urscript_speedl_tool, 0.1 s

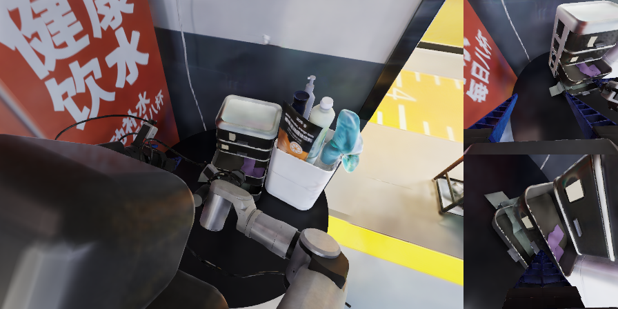R 17 776 466, 13 68 72, 59 -64 50, 0. L -221 656 501, 39 58 71, 87 0 -49, 103. Camera 895, 0 80 60, 100 0 0

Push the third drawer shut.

speedl(in_tool([0.043, 0.095, 0.119, 0.00, 0.00, 0.00]), a=5) # right
rq_move(255) # right
speedl(in_tool([0.000, 0.000, 0.000, 0.00, 0.00, 0.00]), a=5) # left
rq_move(0) # left
